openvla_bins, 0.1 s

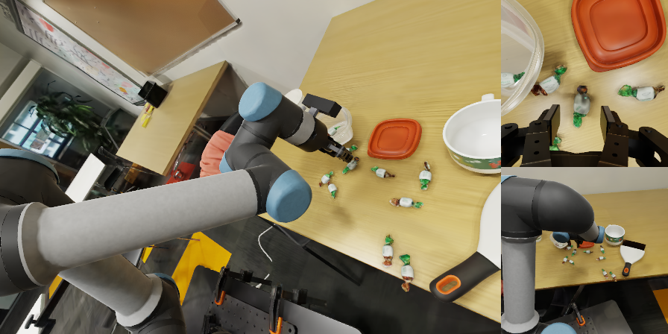R 228 -34 624, 76 31 58, 43 42 -80, 39. Camera 585, -67 -44 -60

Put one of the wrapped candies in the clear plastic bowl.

131 130 131 128 128 128 117
